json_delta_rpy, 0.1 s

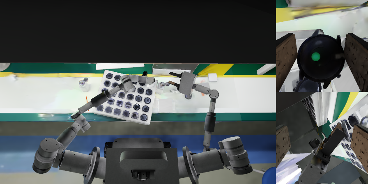R 518 -217 199, 48 82 -30, -53 0 -85, 64. L 533 -82 133, 29 -59 -75, -34 -80 50, 47. Camera 13 31 1369, 32 -2 -95, 0 -100 2

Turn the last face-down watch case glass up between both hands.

{"right": {"position": {"x": -0.2, "y": 3.6, "z": 0.4}, "rotation": {"roll": -0.2, "pitch": -0.2, "yaw": -0.3}}, "left": {"position": {"x": -1.2, "y": 2.0, "z": 9.8}, "rotation": {"roll": -4.3, "pitch": 7.2, "yaw": 6.6}, "grip": 0.46}}
